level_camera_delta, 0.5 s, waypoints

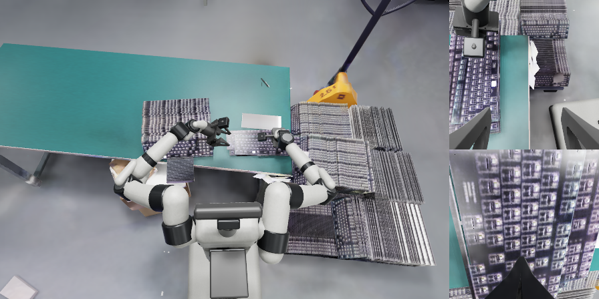R 295 1223 725, 2 97 23, 1 -23 97, 0. L 28 1010 615, 80 59 -7, -9 0 -100, 58. Camera 1299, 1 87 49, 100 -1 0

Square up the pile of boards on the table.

R416505585521499502501 L500500500500500500501
